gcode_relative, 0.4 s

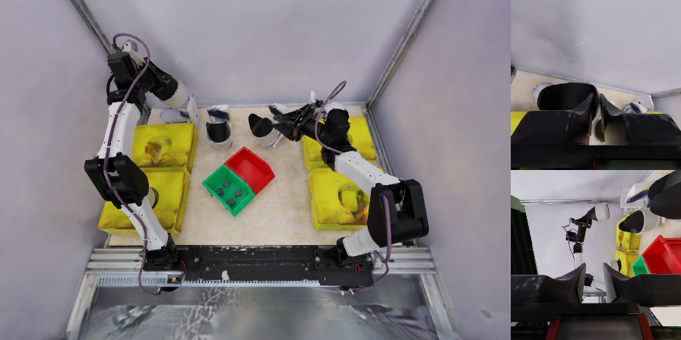R 393 -80 296, 59 80 -1, -2 0 -100, 35. L 594 322 325, 95 -15 -27, 0 -87 49, 13. Camera -111 -23 857, 49 3 -87, 0 -100 -3

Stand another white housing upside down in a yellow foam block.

T1 G91 G1 X0.0 Y0.0 Z0.0 A0.0 B0.0 C0.0 S35.2
T2 G91 G1 X-33.4 Y-83.5 Z5.0 A-20.7 B-0.9 C-5.9 S0.0
